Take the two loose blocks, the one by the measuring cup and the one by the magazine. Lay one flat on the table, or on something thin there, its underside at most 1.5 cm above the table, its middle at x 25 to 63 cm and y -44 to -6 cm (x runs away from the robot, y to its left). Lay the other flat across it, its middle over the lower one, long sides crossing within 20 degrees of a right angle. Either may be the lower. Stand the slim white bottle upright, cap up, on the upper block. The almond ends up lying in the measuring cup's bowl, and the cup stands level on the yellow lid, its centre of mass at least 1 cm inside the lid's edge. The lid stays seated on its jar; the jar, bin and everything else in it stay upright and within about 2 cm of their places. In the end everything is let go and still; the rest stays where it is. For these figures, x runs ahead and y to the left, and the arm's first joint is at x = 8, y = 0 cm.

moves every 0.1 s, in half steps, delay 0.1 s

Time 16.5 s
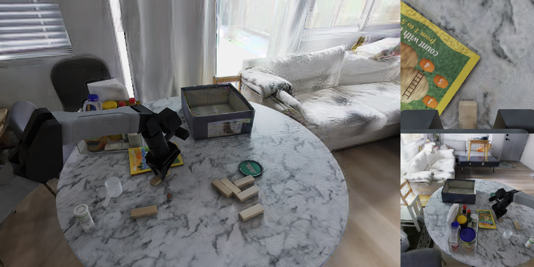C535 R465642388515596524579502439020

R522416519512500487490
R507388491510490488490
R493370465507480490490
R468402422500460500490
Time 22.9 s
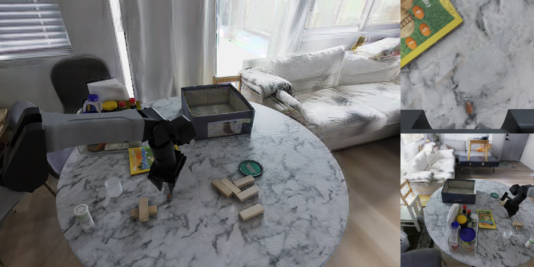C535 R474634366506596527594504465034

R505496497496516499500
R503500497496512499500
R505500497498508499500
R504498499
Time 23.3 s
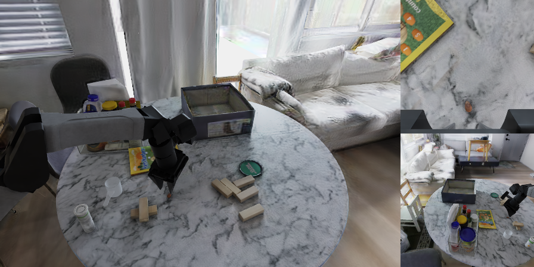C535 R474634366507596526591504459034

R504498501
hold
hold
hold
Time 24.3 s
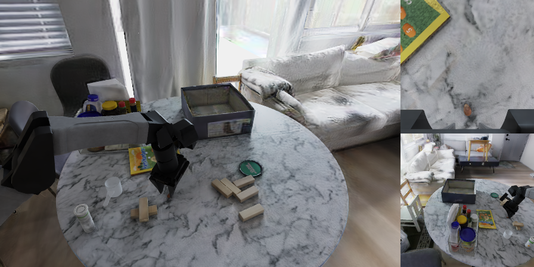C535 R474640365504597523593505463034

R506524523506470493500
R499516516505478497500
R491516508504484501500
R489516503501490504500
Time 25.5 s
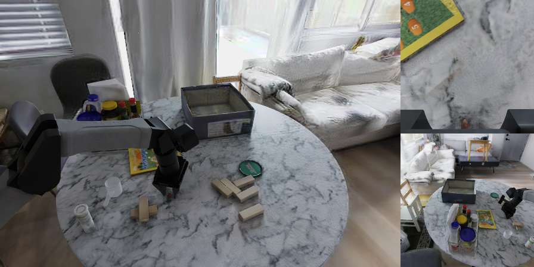C535 R476643368504596526597503475034

R496502501
R496502499
R496502501
R496502499
R496504499
R496502501
R496502501
R496502501499500502495
R496502501499500502495
R496502501499502502495
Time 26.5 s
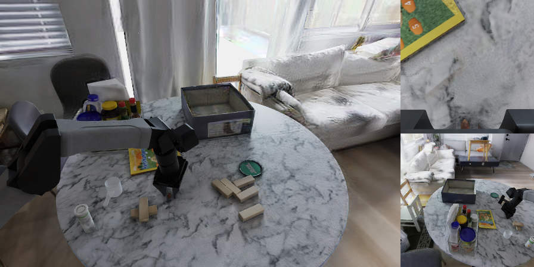C535 R476643368504596526597502476029

R496502501499502502495
R496502501499502502495
R496502501499502502495
R496502501499502502495
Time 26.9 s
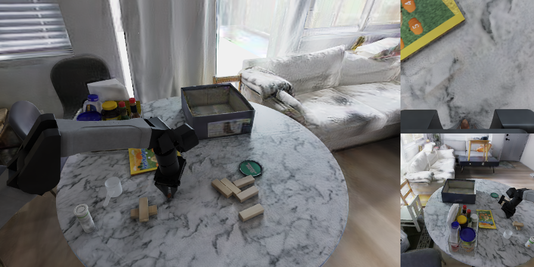C535 R476643368504596526597502476021

R498502499499502502495
R496502501499502502495
R498502501499502502495
R498502499499502502495
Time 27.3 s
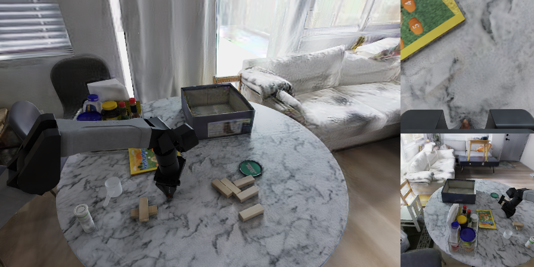C535 R476643368504596526597502476010

R498502499499502502495
R498502501499502502495
R498502501500502500495
R499502502502500501495
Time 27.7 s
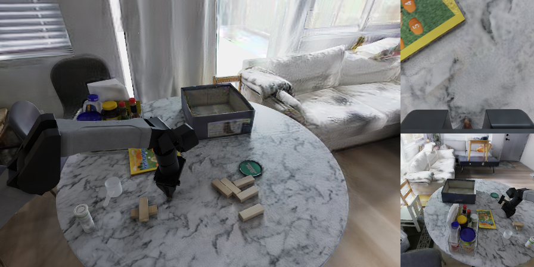C535 R476643368504596526597502476009

R498502499499500502495
R509458507506500493507
R522416517510500486500
R485386502509506490500
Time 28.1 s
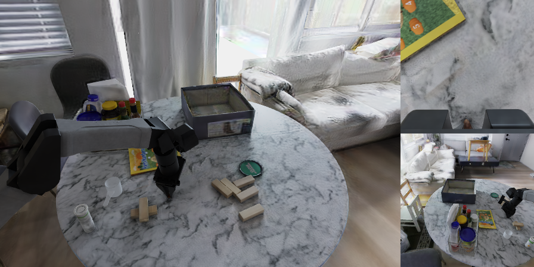C535 R474642367501597525597506475009

R457364492510510488500
R412384481505518491500
R391402481505526491500
R382430491506534487500
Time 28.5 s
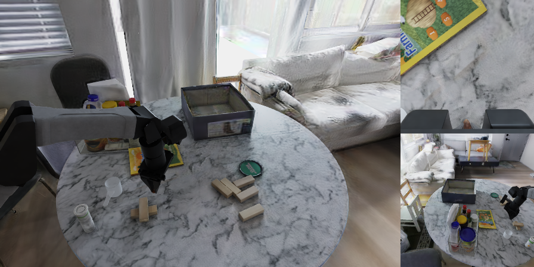C535 R462633366499597525595508470009

R379454493506542487500
R392456500507544483500
R407448507510546480500
R431450524510542478500
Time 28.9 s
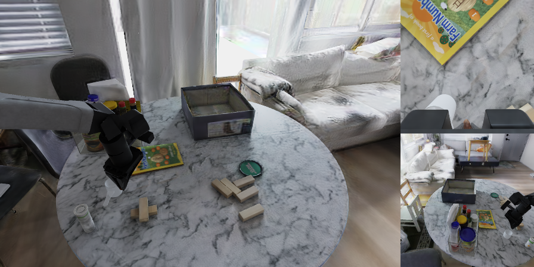C535 R436631366504597525588508454009

R443460534510538478500
R476468524509528482500
R500470506506522485500
R521464498507514483500
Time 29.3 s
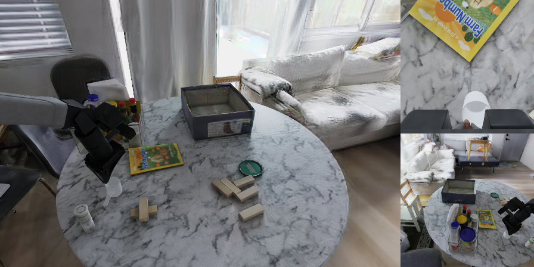C535 R425630371509596525583506444009

R528460496507510483500
R528462496509506484500
R528460496509504484500
R521464498508502486500
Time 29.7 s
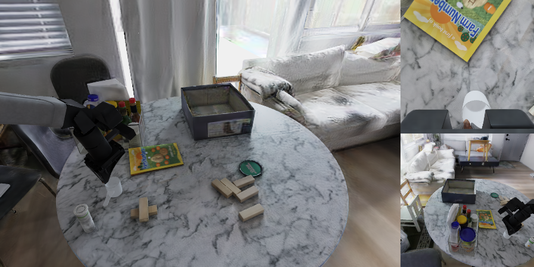C535 R426629372513596525580504441009

R518476497505502491500
R509490496
R503502497
hold
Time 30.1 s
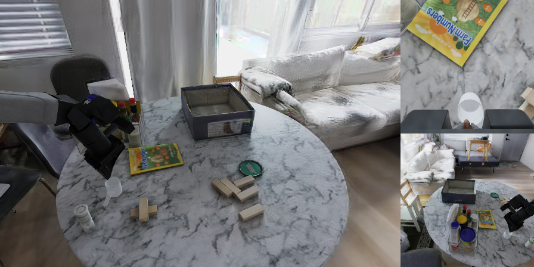C535 R429625371518594527580502440009

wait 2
R497522495495498503500
R496540493493498504500
R501554496495498505500
R506562500495498505500
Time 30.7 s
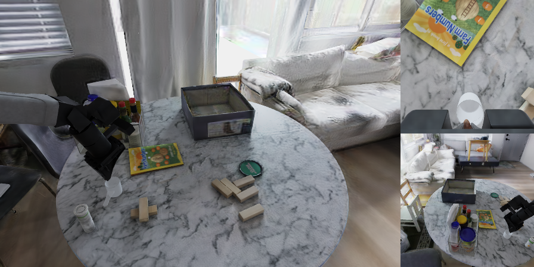C535 R429627371518594528580502440009

R511560505495498503500
R510554507498498501500
R507538506
R501528498
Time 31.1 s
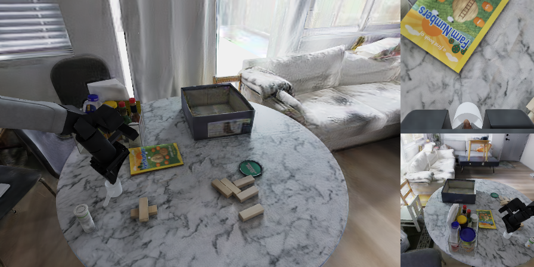C535 R431633373520593529580502440009

R497526495495500505500
R497526497495500505500
R497524497495498505500
R497524497495498505500
R497520497495500505500
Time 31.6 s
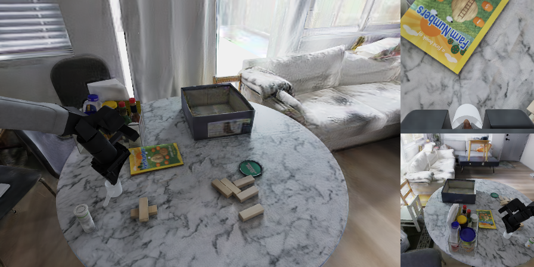C535 R431634373519594528580502440009

R498510499
hold
hold
hold
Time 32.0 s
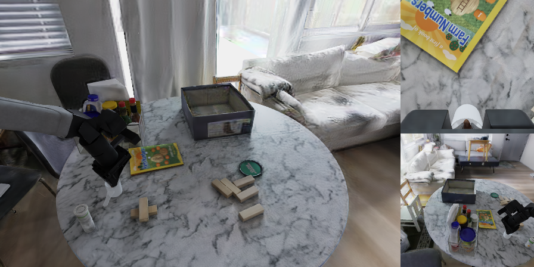C535 R431636372518595527580502440009

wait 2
R501498504
R503498505
R503496505
R503496505
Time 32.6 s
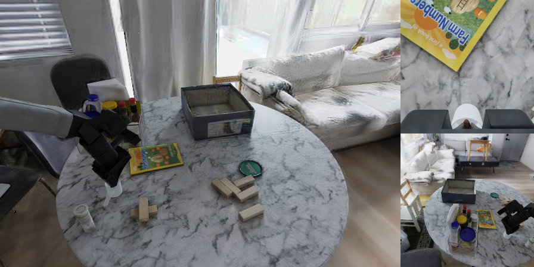C535 R431637372517595526580502440009

R503494505
R503494505
R503496505
R501496502
hold
